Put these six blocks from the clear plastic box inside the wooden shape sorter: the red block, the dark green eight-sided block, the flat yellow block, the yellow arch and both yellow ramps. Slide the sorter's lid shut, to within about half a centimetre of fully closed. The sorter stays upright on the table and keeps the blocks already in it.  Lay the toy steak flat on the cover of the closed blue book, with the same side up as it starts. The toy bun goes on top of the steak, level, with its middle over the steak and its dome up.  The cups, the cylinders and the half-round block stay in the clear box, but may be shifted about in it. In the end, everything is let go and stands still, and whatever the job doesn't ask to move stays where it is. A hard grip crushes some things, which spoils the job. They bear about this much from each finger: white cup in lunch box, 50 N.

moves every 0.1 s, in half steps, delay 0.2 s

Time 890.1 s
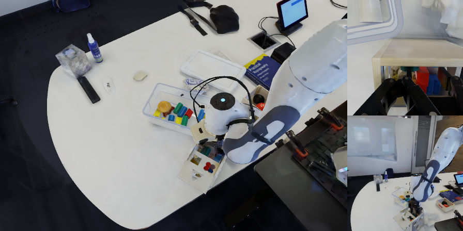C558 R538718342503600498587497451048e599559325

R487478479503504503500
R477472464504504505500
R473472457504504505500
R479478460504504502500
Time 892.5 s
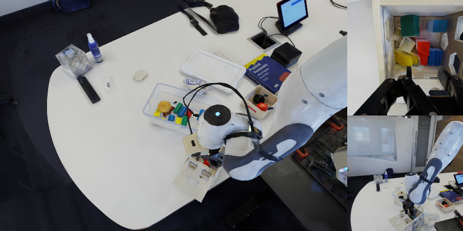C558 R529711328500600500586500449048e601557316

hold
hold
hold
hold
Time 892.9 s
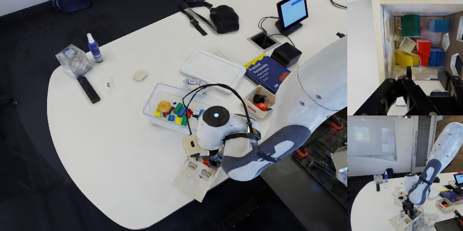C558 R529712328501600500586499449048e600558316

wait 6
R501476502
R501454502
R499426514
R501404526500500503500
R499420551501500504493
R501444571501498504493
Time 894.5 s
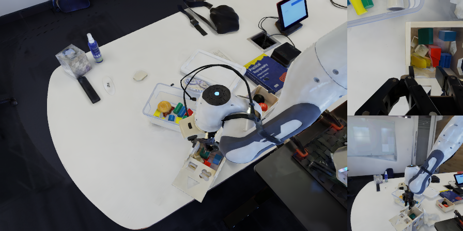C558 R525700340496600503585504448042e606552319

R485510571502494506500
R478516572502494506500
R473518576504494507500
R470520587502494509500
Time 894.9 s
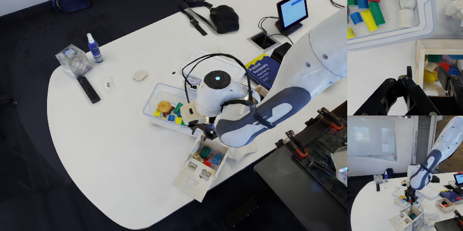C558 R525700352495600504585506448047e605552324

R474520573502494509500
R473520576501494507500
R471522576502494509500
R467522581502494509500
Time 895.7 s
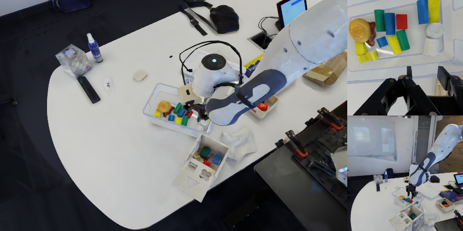C558 R520702376490599508586513450047e601558334

R472518553499496508500
R474516544499496508500
R478514527498496507500
R480514520498496507500
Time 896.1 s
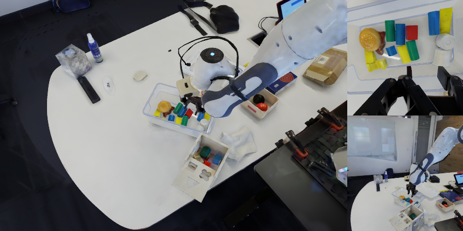C558 R518704386488599509586515451047e600562339

R480512517498496507500
R482510519500496506500
R482510519500498506500
R483510520498498504500
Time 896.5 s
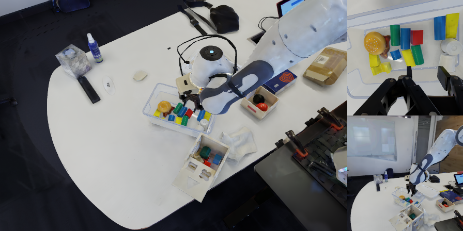C558 R517705390486599510586517452047e599563341

R483510520497496505500
R486510517497496505500
R488510510497498505500
R488508505
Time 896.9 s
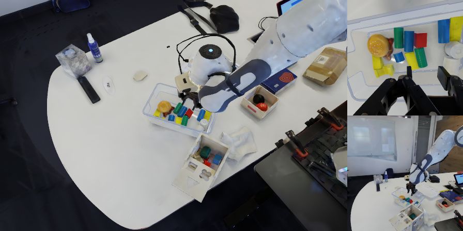C558 R516705393485598510586518452047e599565342

R489508499
R487508498
R490508498
R492506499
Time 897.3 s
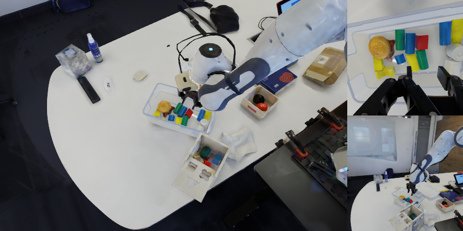C558 R516705394485598510586518452047e599565343

R494504502
R496502501
hold
hold
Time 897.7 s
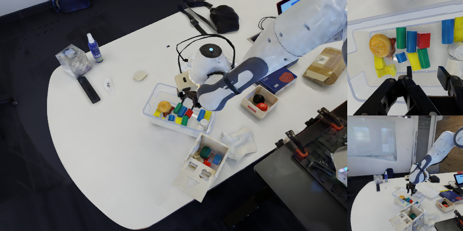C558 R515706394483598509586519452047e598566344

hold
hold
hold
hold
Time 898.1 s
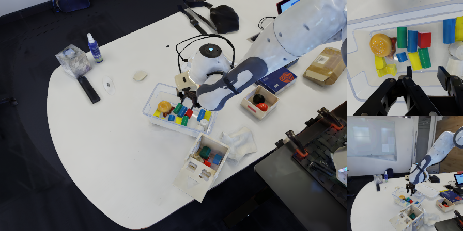C558 R514706394483598509586519453047e598567345

R506522513502498499500
R511542525502496499500
R514568538
R515586545500494500500
R511588543
R503588531
R496582520
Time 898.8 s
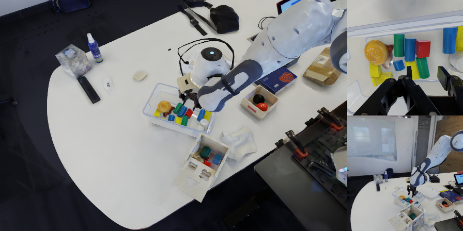C558 R517715398484598509587519455047e597572348

R489572509
R487548503
R489534502
R491522502
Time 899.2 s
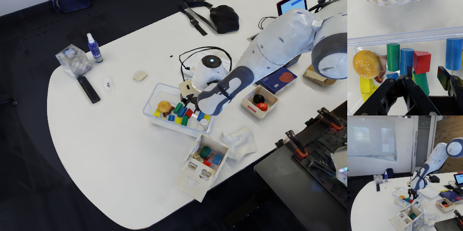C558 R519727402484598509588518455047e594580353

R496522501
R498524501
R498520501
R498520501
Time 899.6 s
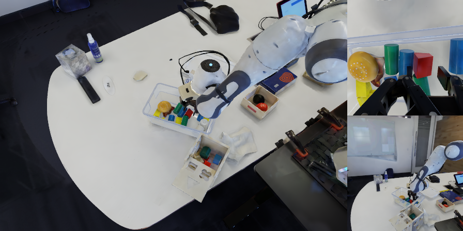C558 R518731401484598509588519455047e593584354

R498518501
R499518498
R499516498
R499516498
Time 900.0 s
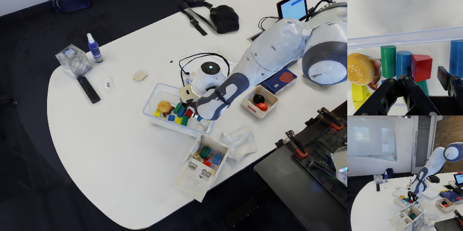C558 R519734401484598509588519455047e592586354

R498516501
R498512501
R497508503
R496504501
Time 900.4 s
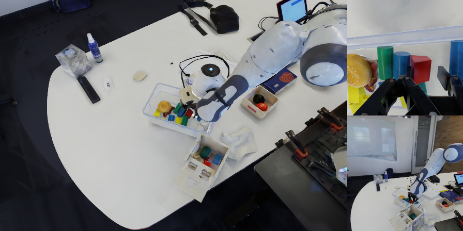C558 R519735401484598509588519455047e592587354

R496502501
R496502501
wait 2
R498500501500498500460
R500500500500498500460
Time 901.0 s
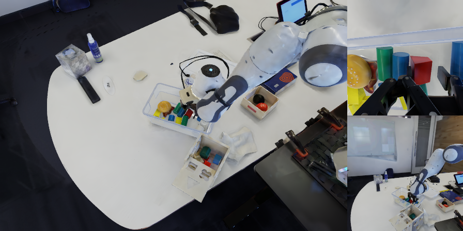C558 R519736401483598509588519455047e592588355

R500498500500500500460
R502498499500500500467
R502498499500500500469
R502498499500500500469
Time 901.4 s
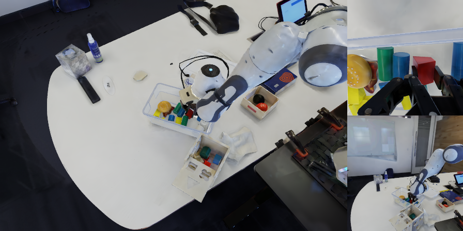C558 R519736401483598508588519456031e592588355

R502498499500500500469
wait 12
R504478499
R506458498
R509416495
R515380493
R522352486
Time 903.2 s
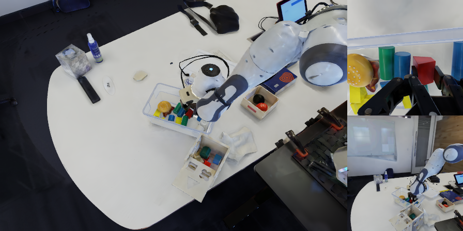C558 R518735401482598509588520456031e593586355

R531338481
R540354455498502494490
R546374434499504496490
R549414410499506498490
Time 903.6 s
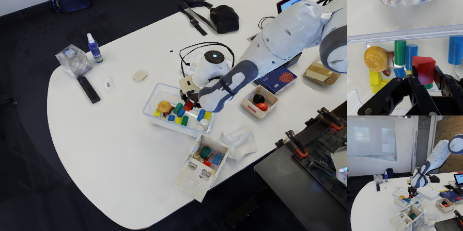C558 R517716401480597509587522456031e597574352

R548446397497510500490
R544464395498512501490
R541474398500514503490
R537476402501514504490
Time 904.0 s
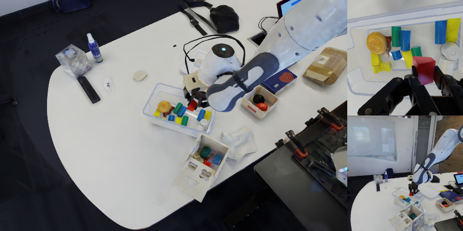C558 R521703390479597508587522455031e603560344

R535474403500514506490
R529476433501512504490
R527474434500512506490
R526474432500512506490
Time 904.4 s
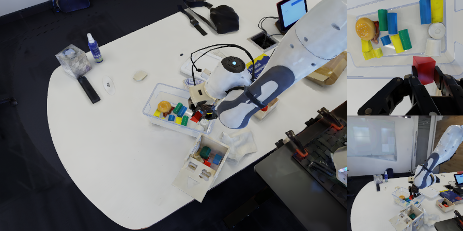C558 R524702374477597509584525452031e605555337

R527474421500514506490
R521478436498512504490
R520476435498510504490
R520478443500510506490
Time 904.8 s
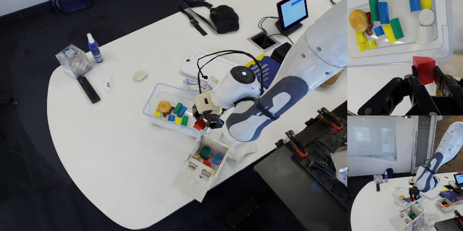C558 R527700364475596510582527449031e607552332

R519478449500512506490
R517480453501510504490
R516482460500510503490
R510484472500508503490
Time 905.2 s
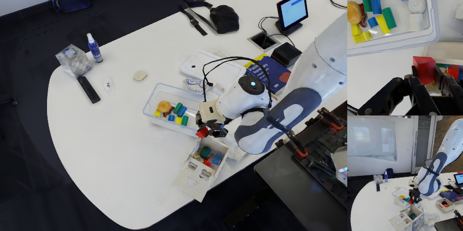C558 R529698354472596510579529447031e608550327

R509484479500508503490
R508484485500508503490
R508486485498508501490
R507486483498508501490
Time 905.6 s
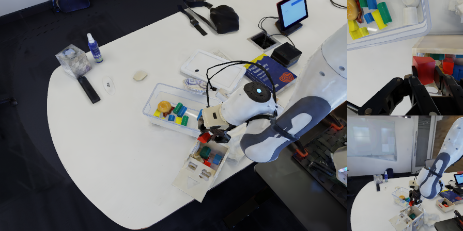C558 R530698349471595511578530445031e609549323

R506486482498508501490
R506486482500508503490
R505488488500506503490
R505488493
